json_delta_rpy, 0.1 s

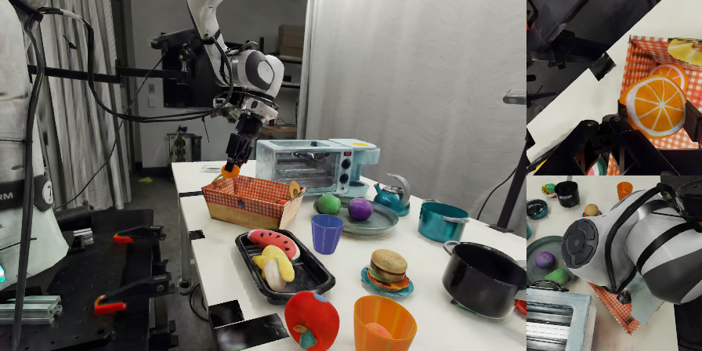R 416 247 152, -41 -17 -90, 56 73 -39, 53. Camera 216 -486 349, 36 89 -27, 93 -36 5

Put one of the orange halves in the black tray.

{"arm": {"position": {"x": 1.5, "y": -11.3, "z": 0.0}, "rotation": {"roll": 0.4, "pitch": -0.1, "yaw": 1.0}, "grip": 0.14}}
